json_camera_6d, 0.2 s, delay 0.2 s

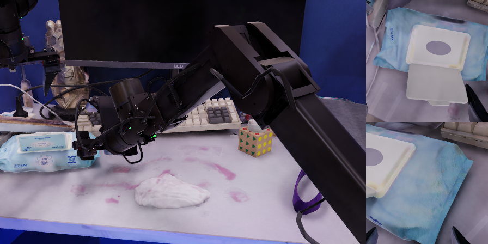R -196 66 815, -66 32 68, 71 -2 70, 65. L -320 -52 732, -8 77 64, 93 -18 33, 87. Camera 400, 0 -93 -37
{"right": {"position": [-0.196, 0.066, 0.815], "rotation": [-0.234, -0.948, 0.215, 0.714, -0.018, 0.700], "gripper": 0.065}, "left": {"position": [-0.320, -0.052, 0.732], "rotation": [-0.370, -0.613, 0.698, 0.926, -0.181, 0.331], "gripper": 0.087}}

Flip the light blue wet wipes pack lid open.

{"right": {"position": [-0.194, 0.024, 0.797], "rotation": [-0.169, -0.977, 0.127, 0.696, -0.028, 0.717], "gripper": 0.088}, "left": {"position": [-0.322, -0.057, 0.731], "rotation": [-0.381, -0.630, 0.677, 0.920, -0.184, 0.346], "gripper": 0.087}}
